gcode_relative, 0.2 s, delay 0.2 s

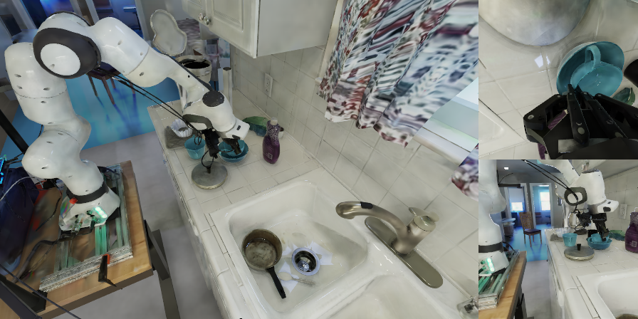R 598 -44 66, 34 19 -92, 7 97 22, 4. Camera 276 -752 739, 31 66 -68, 91 -42 0

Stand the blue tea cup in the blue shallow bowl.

G91 G1 X0.0 Y0.0 Z0.0 A0.0 B0.0 C0.0 S0.0
